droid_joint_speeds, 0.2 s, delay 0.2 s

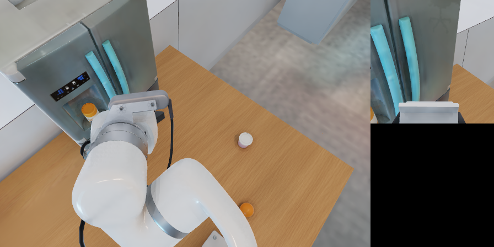R joints -17 -39 8 54 -23 50 38, 412 -114 503, 60 -48 -65, -62 -78 0, 41. Camera 158 -2 952, 29 -33 -90, -74 -68 1

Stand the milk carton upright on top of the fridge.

[0.36, 0.36, -0.26, 0.54, 0.30, -0.05, -0.71, 1.00]
